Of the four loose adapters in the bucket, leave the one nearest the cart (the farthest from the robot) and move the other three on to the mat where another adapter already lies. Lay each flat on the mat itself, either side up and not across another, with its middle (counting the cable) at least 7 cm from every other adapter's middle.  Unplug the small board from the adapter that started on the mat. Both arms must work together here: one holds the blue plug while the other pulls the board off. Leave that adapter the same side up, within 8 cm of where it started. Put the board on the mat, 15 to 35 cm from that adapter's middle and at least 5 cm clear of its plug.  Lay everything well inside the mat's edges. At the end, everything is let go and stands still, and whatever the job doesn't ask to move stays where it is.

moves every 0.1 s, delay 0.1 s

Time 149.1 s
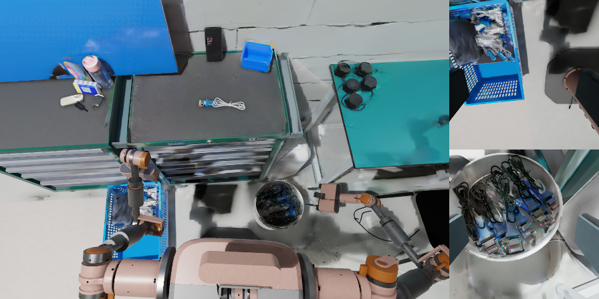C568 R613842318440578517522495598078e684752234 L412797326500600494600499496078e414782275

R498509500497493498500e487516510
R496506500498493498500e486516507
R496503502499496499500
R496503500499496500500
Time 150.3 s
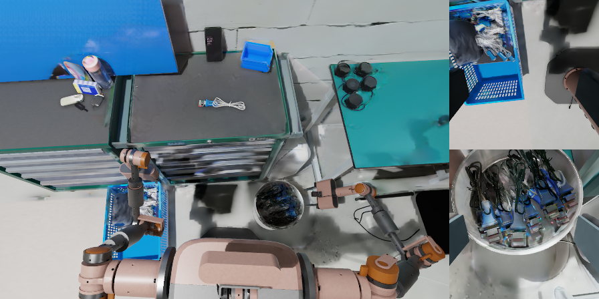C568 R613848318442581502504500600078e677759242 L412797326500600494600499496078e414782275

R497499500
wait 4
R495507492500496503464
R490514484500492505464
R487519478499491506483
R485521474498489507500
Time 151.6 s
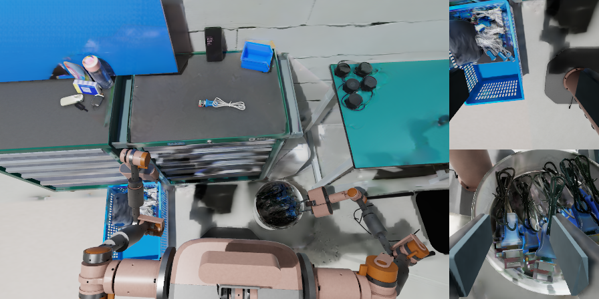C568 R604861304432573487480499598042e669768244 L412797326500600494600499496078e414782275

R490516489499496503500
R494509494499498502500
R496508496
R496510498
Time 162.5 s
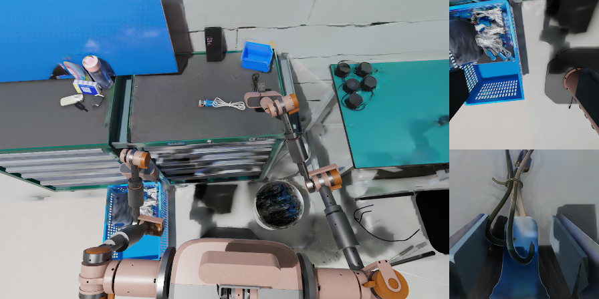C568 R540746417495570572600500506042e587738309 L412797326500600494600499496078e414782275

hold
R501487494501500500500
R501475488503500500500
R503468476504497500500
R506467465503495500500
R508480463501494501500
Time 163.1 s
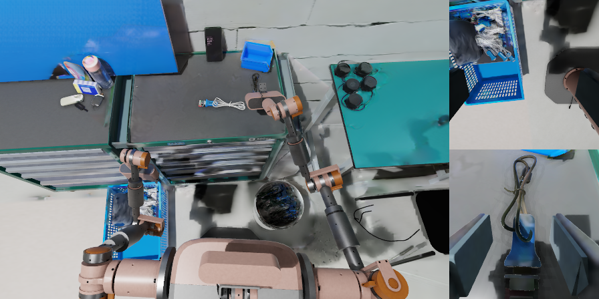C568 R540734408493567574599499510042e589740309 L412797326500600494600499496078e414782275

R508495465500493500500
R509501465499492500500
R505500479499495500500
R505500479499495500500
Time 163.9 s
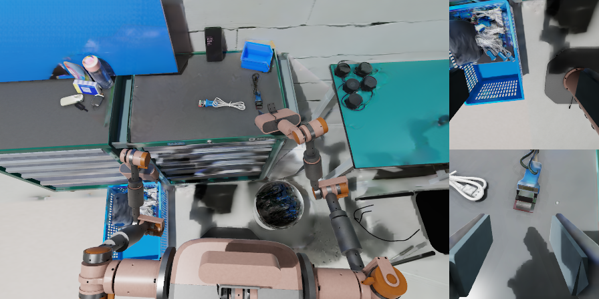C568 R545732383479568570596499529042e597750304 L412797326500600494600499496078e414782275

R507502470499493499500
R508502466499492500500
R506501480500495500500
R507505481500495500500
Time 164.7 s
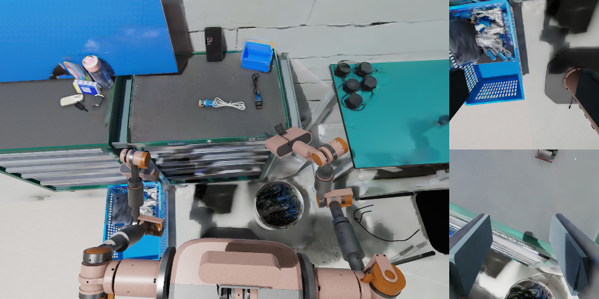C568 R550737361467570563588500547042e604760297 L412797326500600494600499496078e414782275

R510517477500492500500
R514522473499491500500
R509513484499495500500
R509516488500496500500
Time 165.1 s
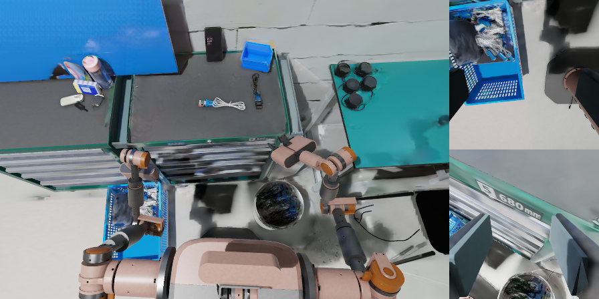C568 R554743353461571558583500556042e609767290 L412797326500600494600499496078e414782275

R511523484500493500500
R514529481499492500500
R509518489499496500500
R509520492499496500500
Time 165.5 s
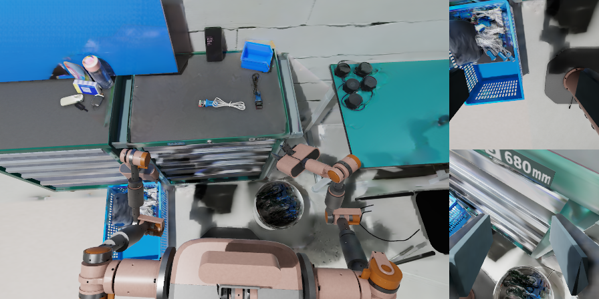C568 R558752347455571554577500564042e616774281 L412797326500600494600499496078e414782275

R511527491500494500500
R515534489499494500500
R509521493500496500500
R509521494499497500500
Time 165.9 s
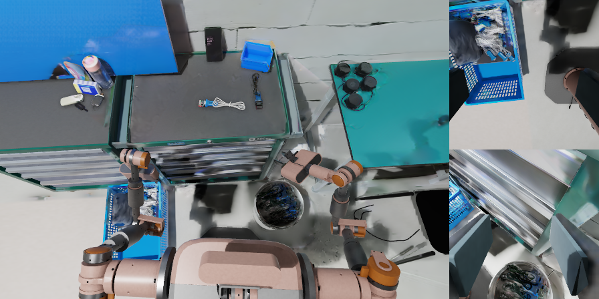C568 R562762343451571551572500570042e622780270 L412797326500600494600499496078e414782275

R510528493500494500500
R513534491499494500500
R509522494499497501500
R509522495499497500500
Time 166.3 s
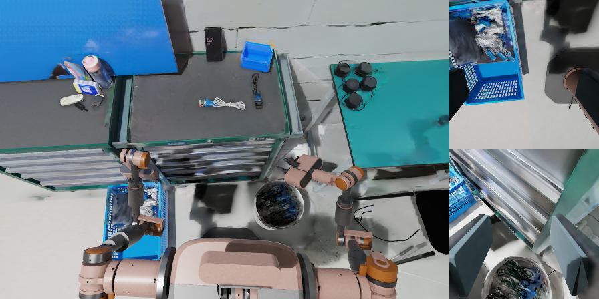C568 R566772340447571547566500575042e628784259 L412797326500600494600499496078e414782275

R511529493500494500500
R514535490499494500500
R509521494499497500500
R508521494499497500500
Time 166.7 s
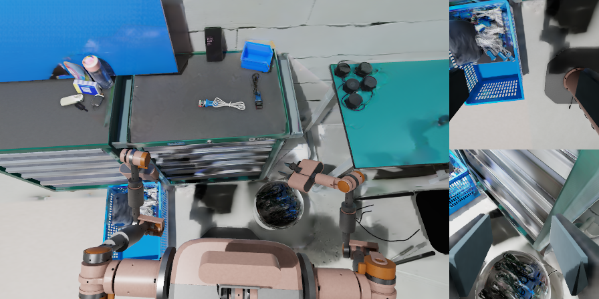C568 R570783337444571543561500580042e633786248 L412797326500600494600499496078e414782275

R511528493500494500500
R513535491499494500500
R508521495499497501500
R509522494499497501500
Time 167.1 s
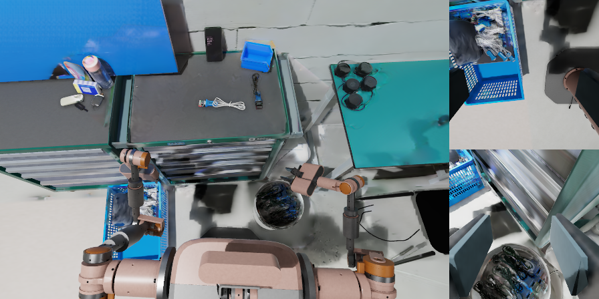C568 R573793334440571538554500584042e637786240 L412797326500600494600499496078e414782275

R511528493499494500500
R513534491498494500500
R508521494499497500500
R508521494499497500500
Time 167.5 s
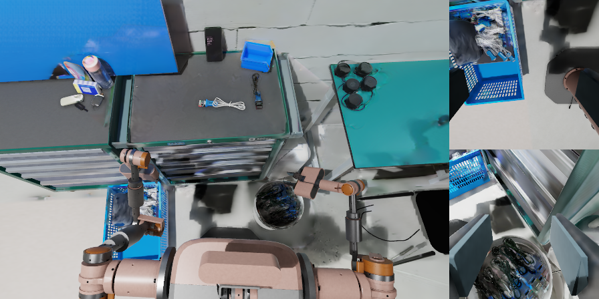C568 R577803332438571534548500588042e639786234 L412797326500600494600499496078e414782275

R511528493500494500500
R514534492499494500500
R508521494499497500500
R508521494499497500500
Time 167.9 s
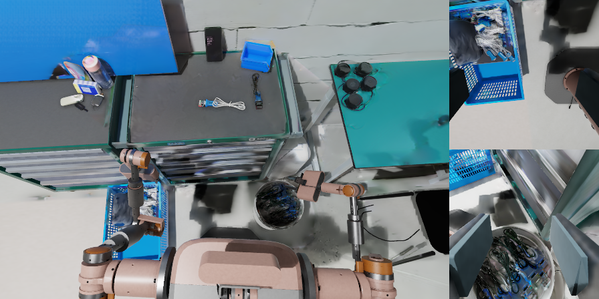C568 R581813329435571529541500591042e642785230 L412797326500600494600499496078e414782275

R511528492500494501500
R514534491499494501500
R508520495499497500500
R508521494499497500500
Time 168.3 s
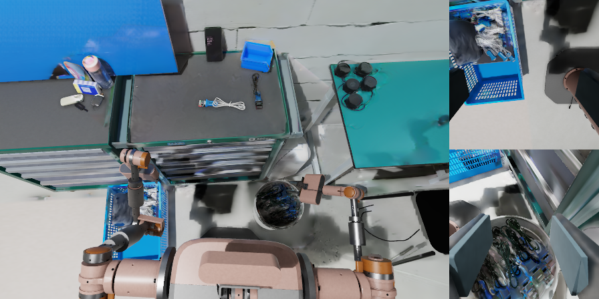C568 R585824326433570524534500594042e643785228 L412797326500600494600499496078e414782275

R511528493500494500500
R514534491499494500500e508497500
R508520495499497500500
R510521494499497500500
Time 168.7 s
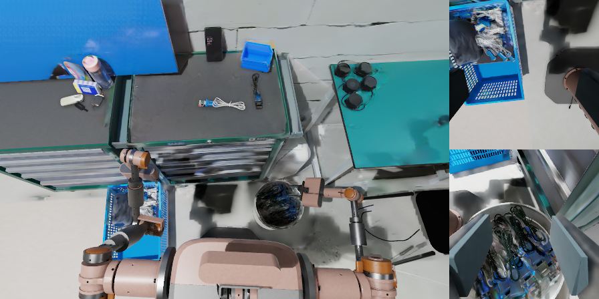C568 R590835323431570519526500596042e645784227 L412797326500600494600499496078e414782275

R513527493500495500500
R515533492499494500500
R509520495499497500500
R509519495499497500500
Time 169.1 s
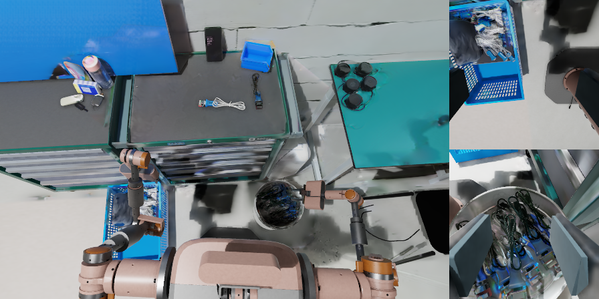C568 R594845321430570514520499598042e646784229 L412797326500600494600499496078e414782275

R513527493500494500500
R517532492499494500500
R510519495
R506520496499498500500
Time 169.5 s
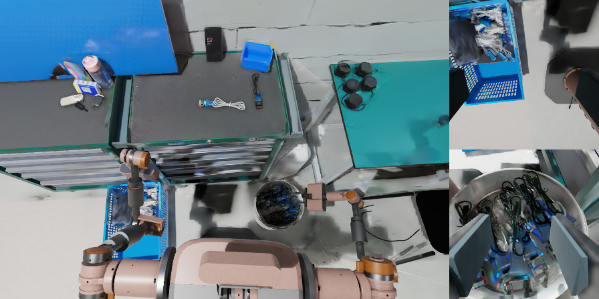C568 R599855318429570509512499599042e646784232 L412797326500600494600499496078e414782275

R506525496499497500500
R506526496499497500500
R505521497
R503513498
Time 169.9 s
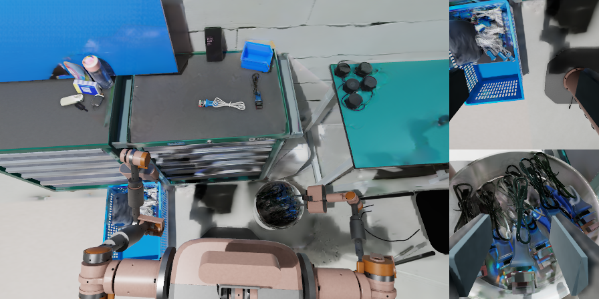C568 R602864316429570506508499600042e645784235 L412797326500600494600499496078e414782275

R499510499
R497511499499499500500
R497510499
R497508500
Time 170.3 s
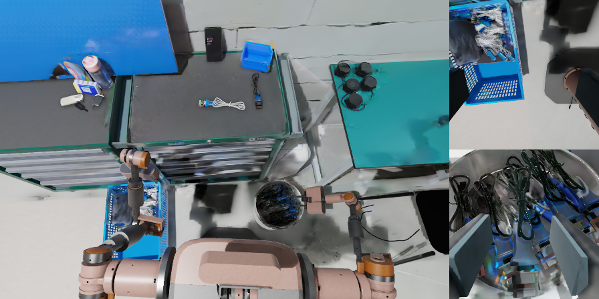C568 R601868316429570505507500600042e643784237 L412797326500600494600499496078e414782275

R497507500
R498506500
R498506500
R498507500
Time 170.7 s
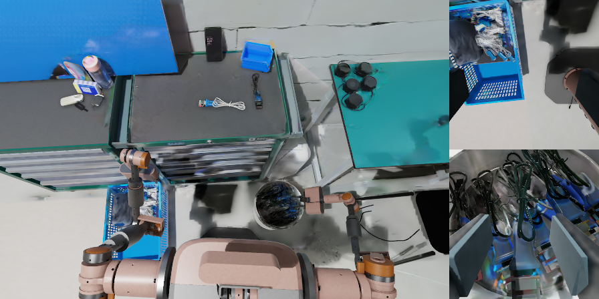C568 R600870316429570505507500600042e642784238 L412797326500600494600499496078e414782275

R499505500
hold
hold
hold
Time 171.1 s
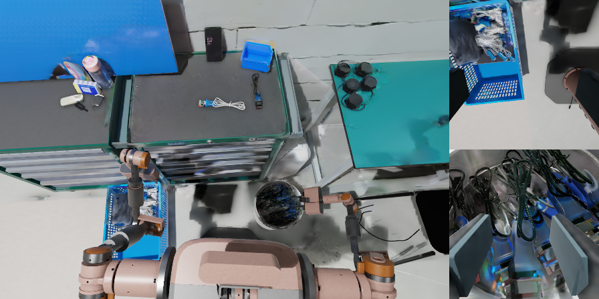C568 R600872316429570505507500600042e641785240 L412797326500600494600499496078e414782275

hold
R496509500501498500500
R492516500501496500500
R492517501499496500500
R495509502
R497507501
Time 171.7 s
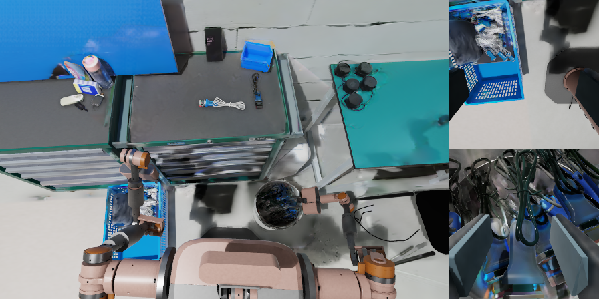C568 R598877316429570502502500600042e639785244 L412797326500600494600499496078e414782275

R497509500
R497509500
R498507500
R499507500
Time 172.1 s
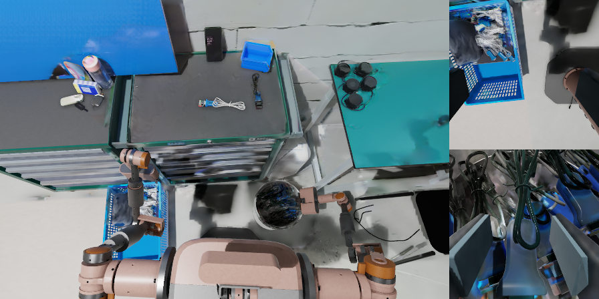C568 R597881316429570502502500600042e637785247 L412797326500600494600499496078e414782275

R498507500
R498506500
R498505500
R499503500
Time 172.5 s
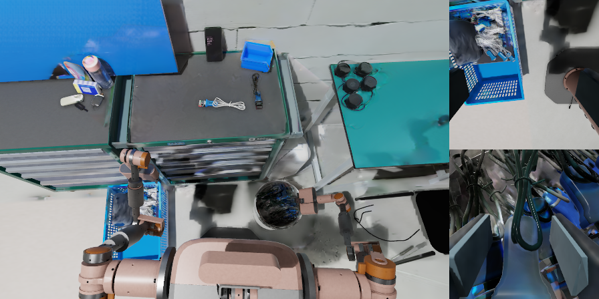C568 R596883316429570502502500600042e636785249 L412797326500600494600499496078e414782275

hold
hold
hold
R500500500500500501460
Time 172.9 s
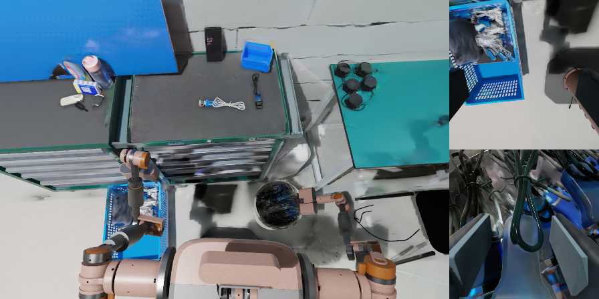C568 R596883316429570502503500600042e636785249 L412797326500600494600499496078e414782275

R500500500500500501460
R500500500500500500473
R500500500500500500473
R501500500500500500473
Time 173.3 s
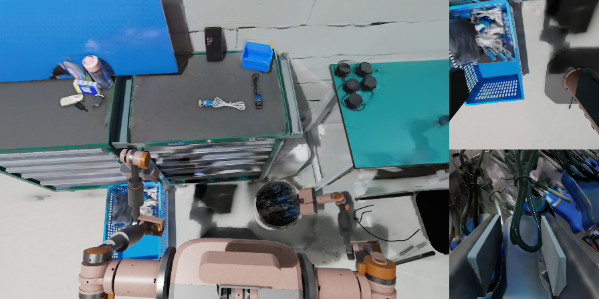C568 R596883316428570502502500600027e636785249 L412797326500600494600499496078e414782275

R500486500
R500473500
R494459499
R489450496
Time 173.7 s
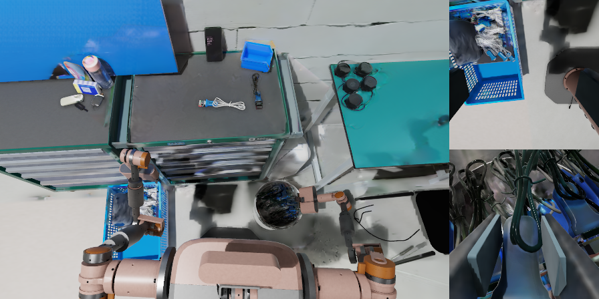C568 R595874317429570502503501600027e638785243 L412797326500600494600499496078e414782275

R480450494
R473454493
R469454492
R469453493
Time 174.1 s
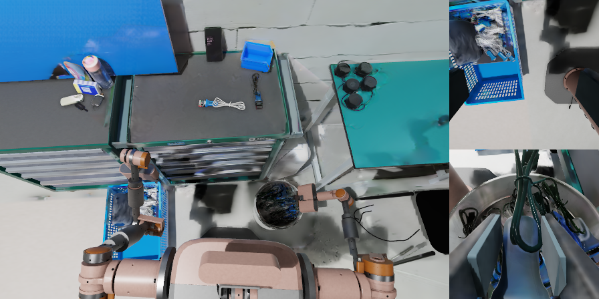C568 R585854315428570502503501600027e641785234 L412797326500600494600499496078e414782275

R471452497501500500490
R473451501
R476451505
R478450508
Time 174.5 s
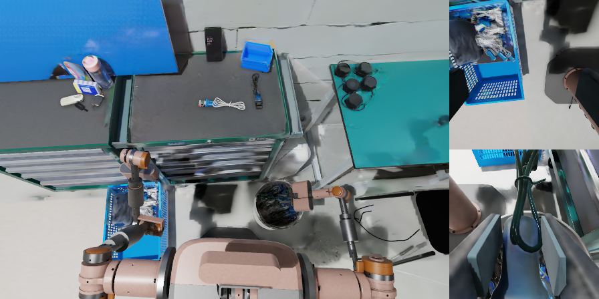C568 R573834315429570502504502600027e640786234 L412797326500600494600499496078e414782275

R480449512
R481449514502500500490
R482448516
R483449517
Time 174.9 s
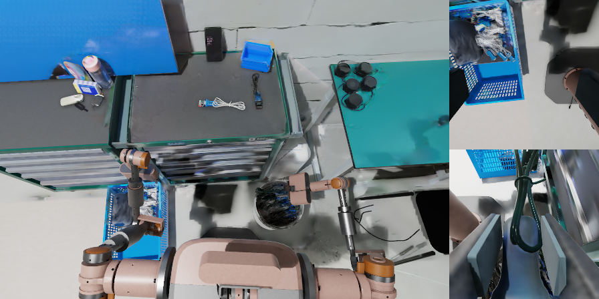C568 R566813320429570503505501600027e638785243 L412797326500600494600499496078e414782275

R483448518501500501490
R483448518
R482447517
R483448517
